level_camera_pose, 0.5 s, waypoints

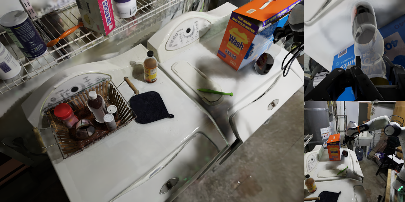R 592 608 733, -1 95 33, -100 0 -2, 35. Camera 813, -1 84 55, 100 1 0
R648652433499595533400500498035

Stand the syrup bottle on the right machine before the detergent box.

R648653436498594534400500496000
